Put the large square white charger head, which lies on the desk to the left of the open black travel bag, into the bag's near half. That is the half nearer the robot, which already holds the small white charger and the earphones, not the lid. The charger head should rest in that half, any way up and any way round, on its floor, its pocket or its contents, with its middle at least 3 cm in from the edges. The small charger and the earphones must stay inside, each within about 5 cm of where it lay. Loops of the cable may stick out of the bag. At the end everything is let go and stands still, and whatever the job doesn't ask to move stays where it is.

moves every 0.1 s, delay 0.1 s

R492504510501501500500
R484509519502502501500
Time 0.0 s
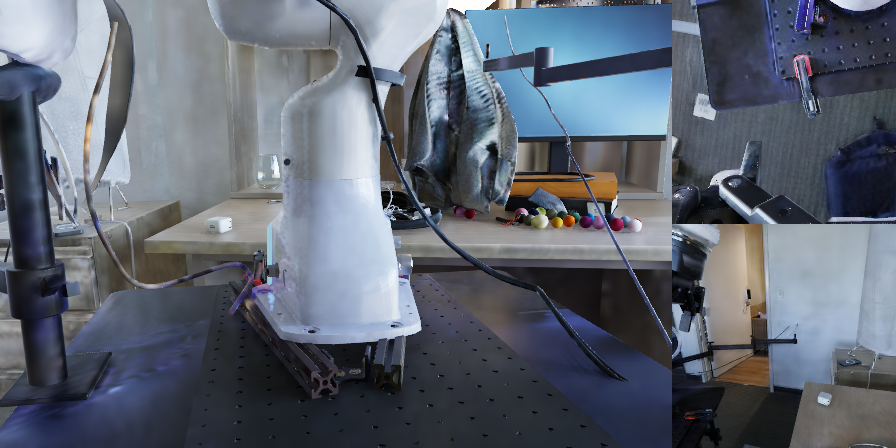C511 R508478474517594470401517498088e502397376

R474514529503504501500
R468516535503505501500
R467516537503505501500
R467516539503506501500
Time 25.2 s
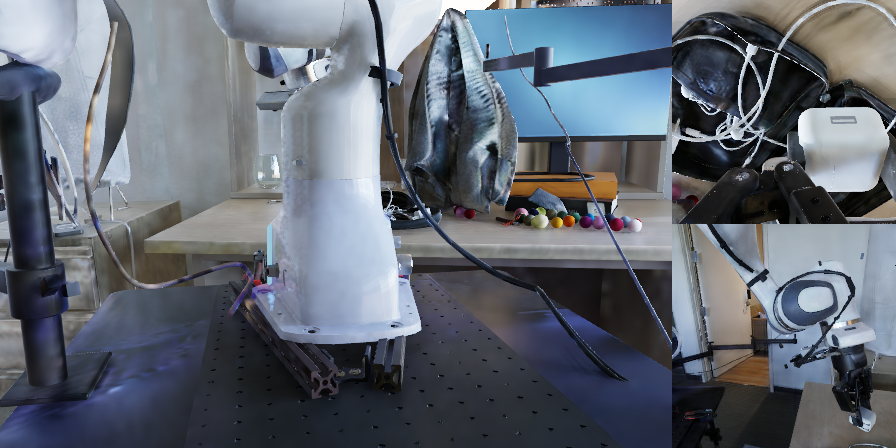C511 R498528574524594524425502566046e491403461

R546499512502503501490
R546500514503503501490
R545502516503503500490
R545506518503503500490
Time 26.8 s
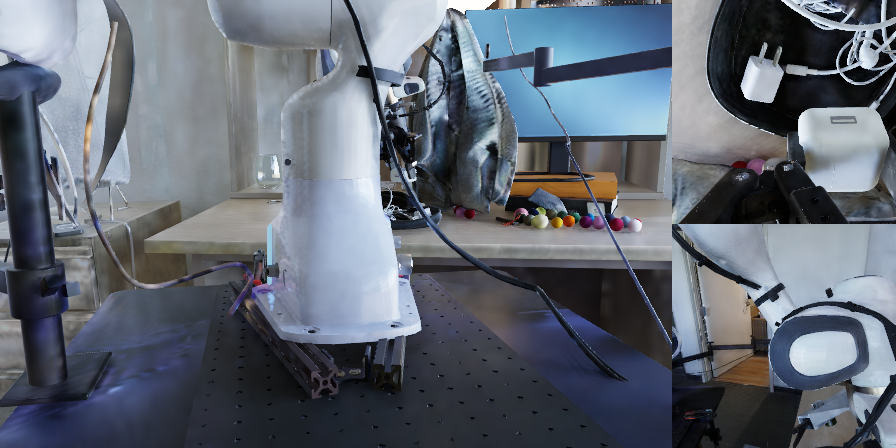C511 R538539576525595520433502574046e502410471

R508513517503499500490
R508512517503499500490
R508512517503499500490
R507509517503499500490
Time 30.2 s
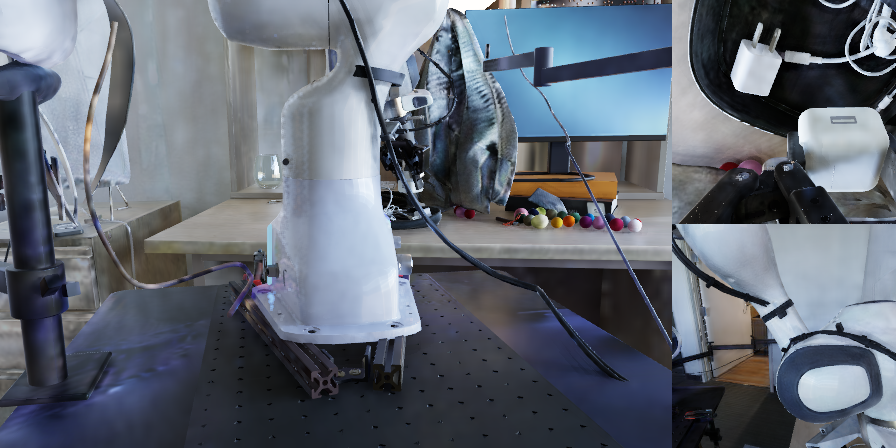C511 R543546580525594522431501573046e505416477

R503529511
R502527512
R501525512
R502522512
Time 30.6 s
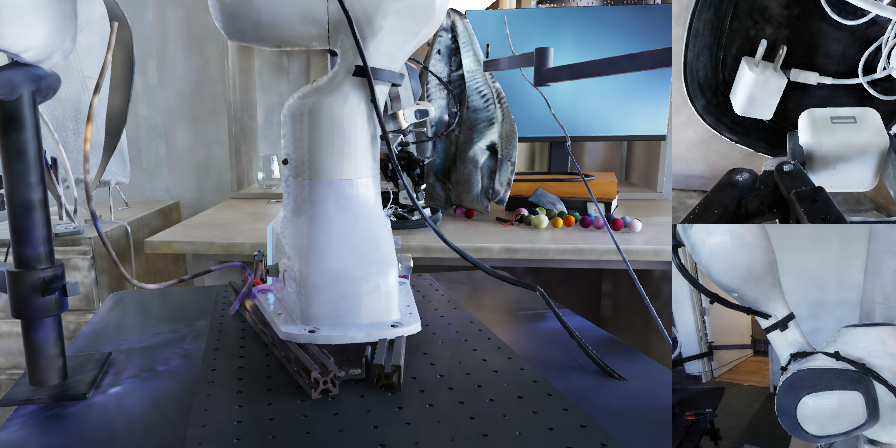C511 R543552580525595522431502572046e505419479

R502517511
R502515511
R502515510
R502514510
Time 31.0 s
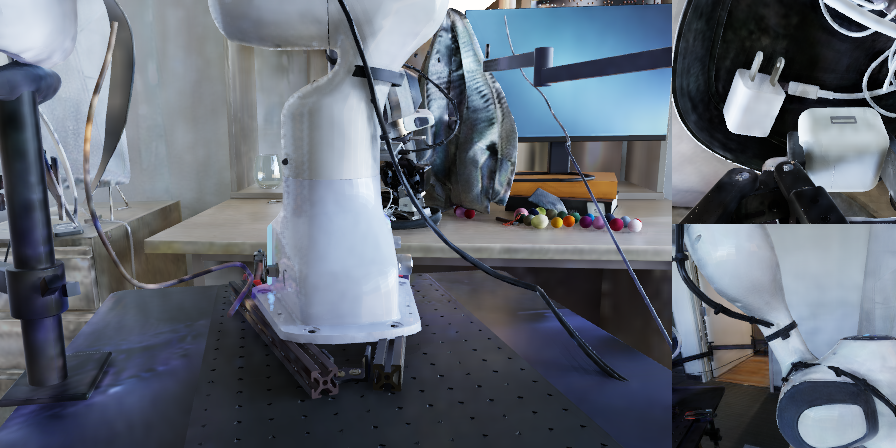C511 R543556580524595522430502572046e505422481

R502514510
R501514510
R502512510
R502512509
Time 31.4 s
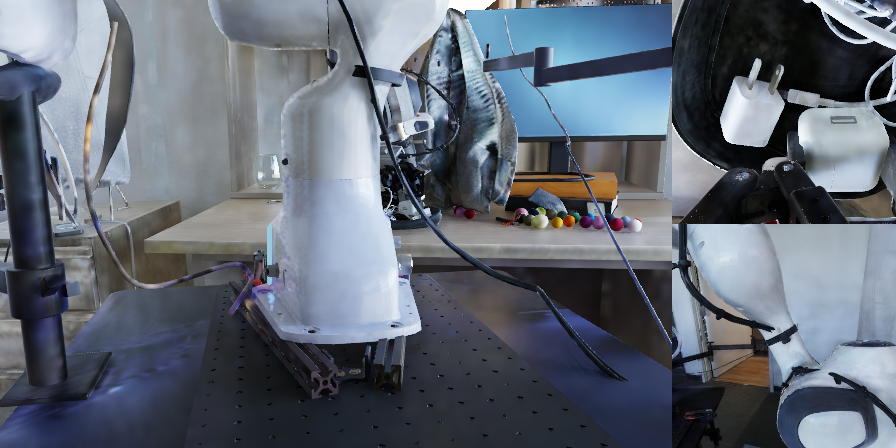C511 R543558580524595522430502571046e505423482

R502510509
R502509509
R502508509
R502508509
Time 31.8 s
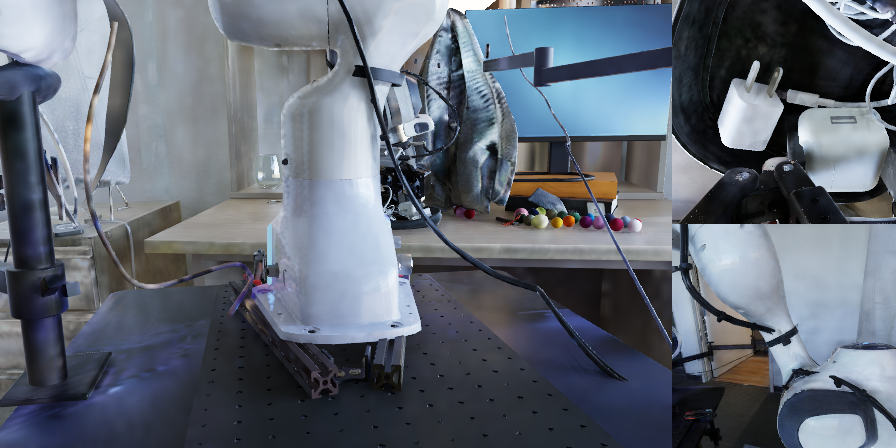C511 R543558581524595522430502571046e505424482

R501508508
R501508507
R501506506
R501503504
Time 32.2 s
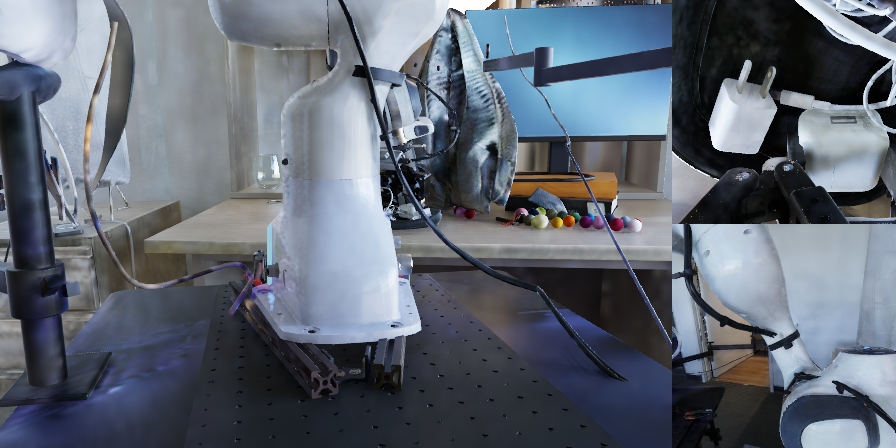C511 R543560582524594523430501571046e505425483

R501500502
hold
R501500498
R501500498
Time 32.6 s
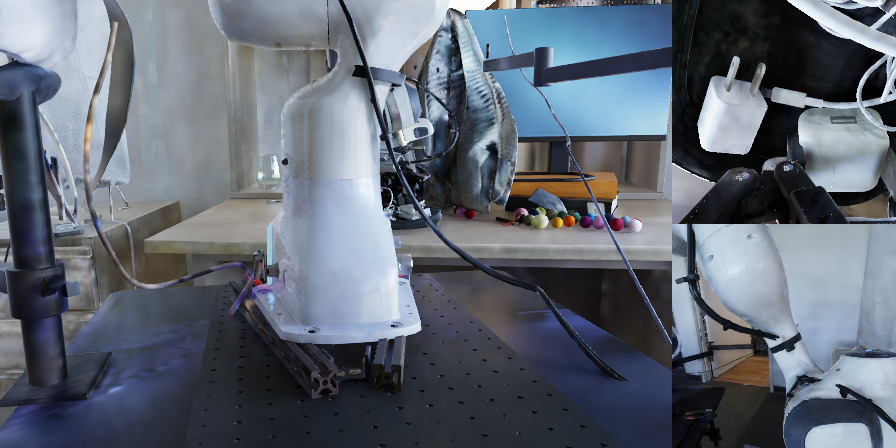C511 R543561583525594523430500572046e505426484

R501500498
R501500498
R501500498
R500500498
R500500498
R500500498
R500500498
R500500498
R499500498
R499500498
R499500498
R499500498
R499500498
R499499498500500500514
R499499498500500500509
R499499498500500500509
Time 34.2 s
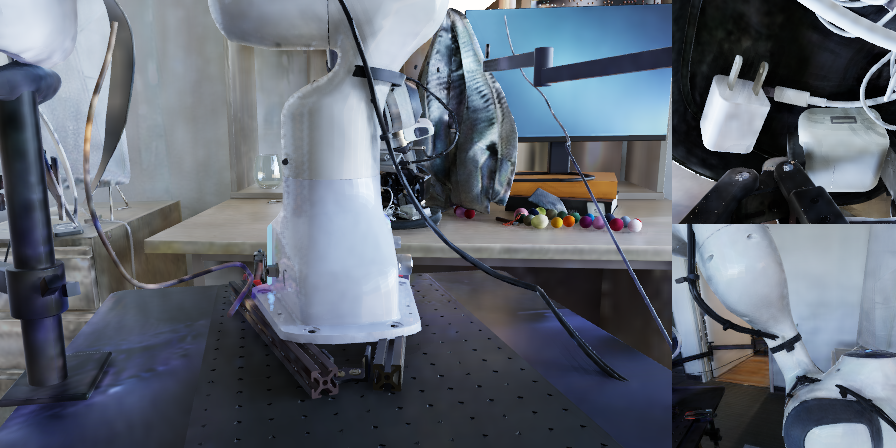C511 R544561583525594523430501572046e505426484

R500497499
R500489501
R500481502
R497464500
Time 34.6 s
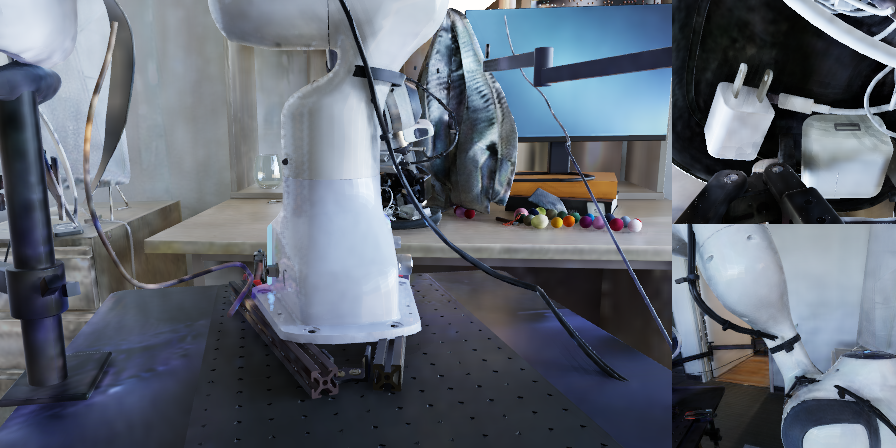C511 R543561582525594523430501572055e505426484

R495451495
R491441489499500500533
R488436483498500500533
R487439481498500500531
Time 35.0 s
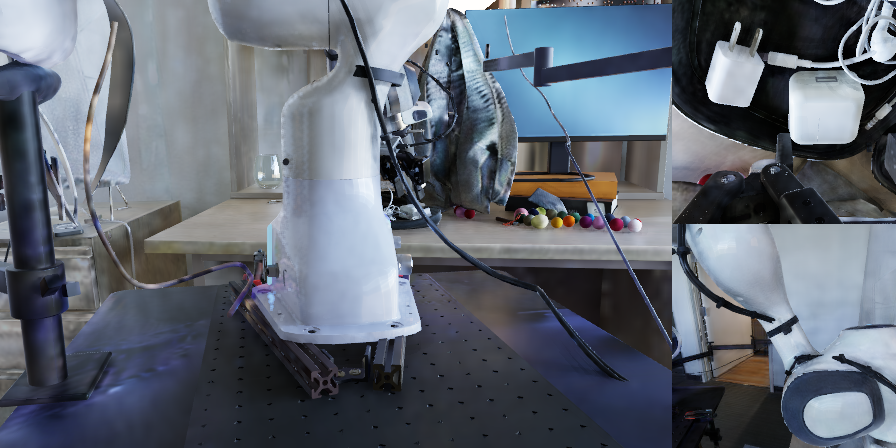C511 R542549584525593525431500572062e504419479

R487445480498500501522
R491463482498500501513
R495480486497500500505
R499492490
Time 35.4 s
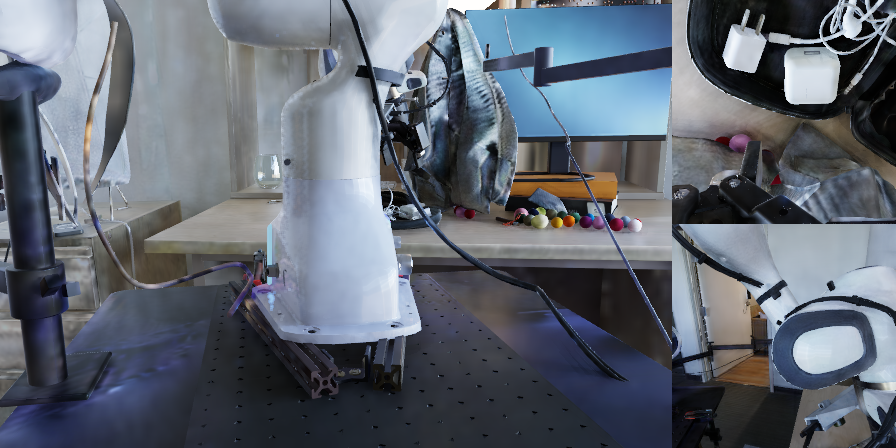C511 R539534581525594525431499572088e503410471

R500498493
R500499496
R500498497
R500497499
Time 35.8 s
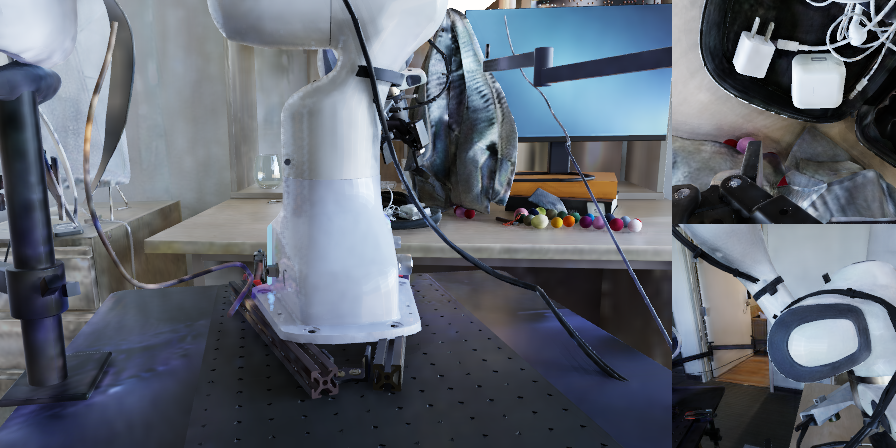C511 R539534579525594524431500572088e503409469

R500496500
R501496501
R501497501
R501498501
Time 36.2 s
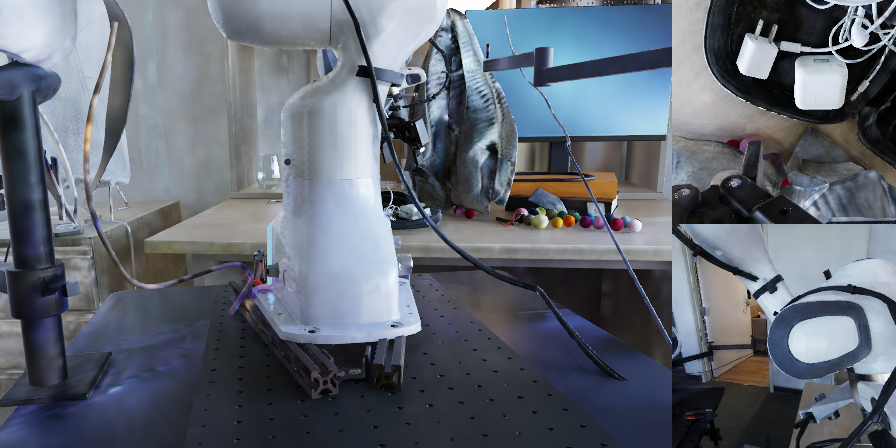C511 R539533578525594523431501572088e503408469

hold
hold
hold
hold
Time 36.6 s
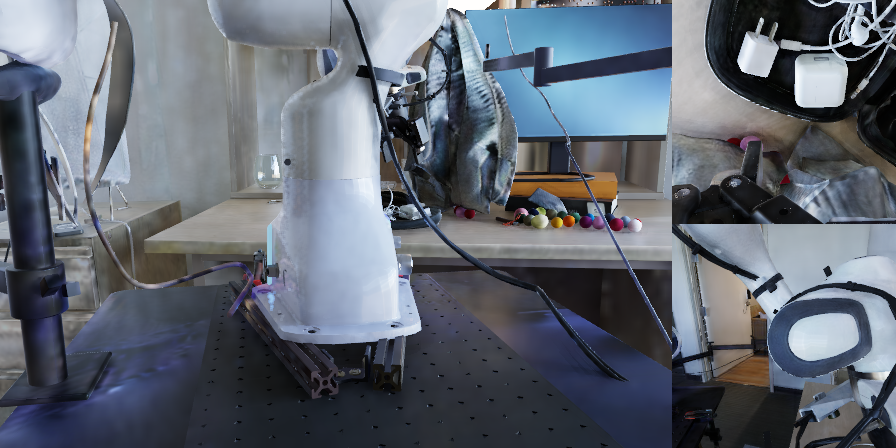C511 R539533578525594523431501572088e503408469

hold
hold
hold
hold
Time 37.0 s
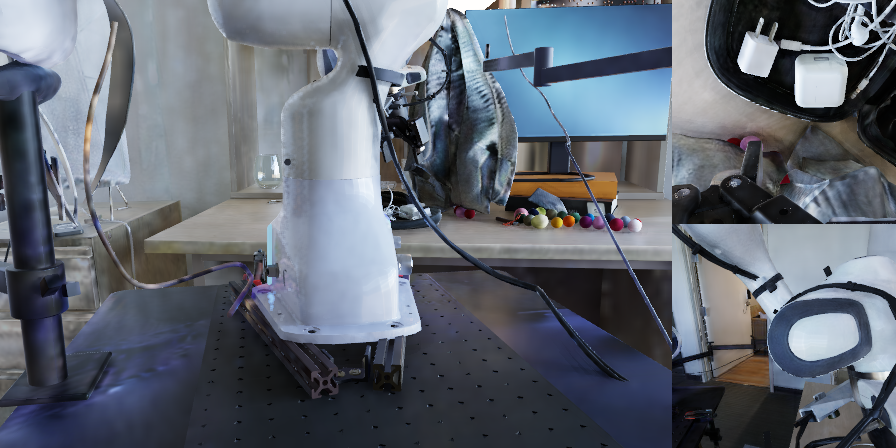C511 R539533578525594523431501572088e503408469

hold
hold
hold
hold
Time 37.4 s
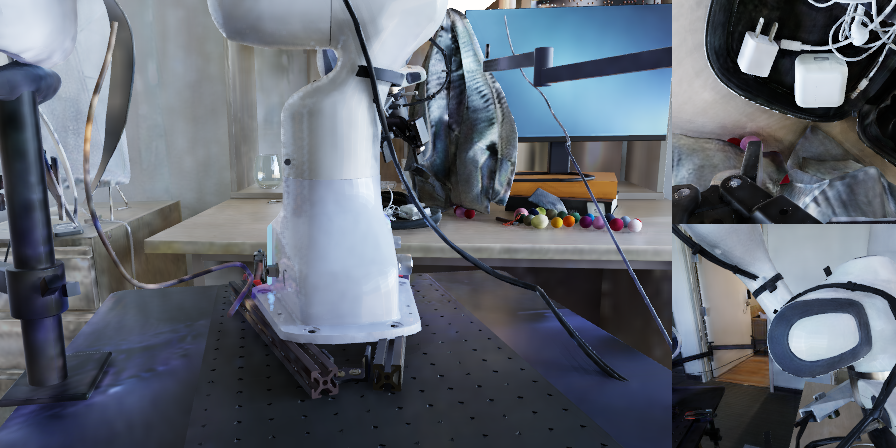C511 R539533578525594523431501572088e503408469

hold
hold
hold
hold
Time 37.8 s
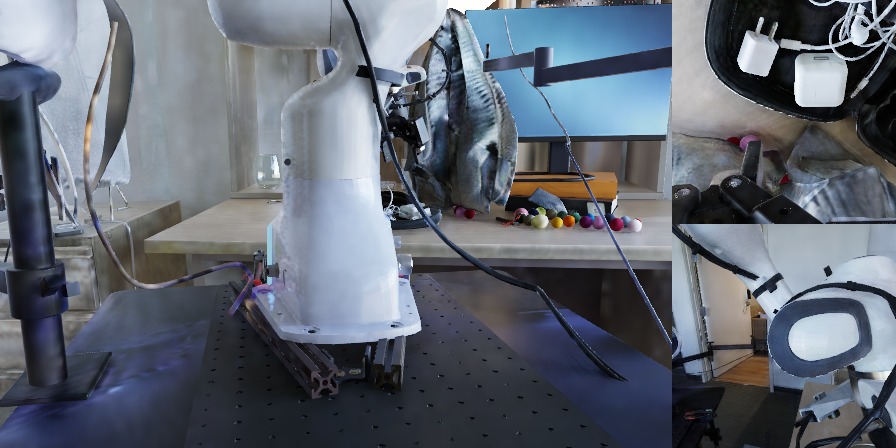C511 R539533578525594523431501572088e503408469

done
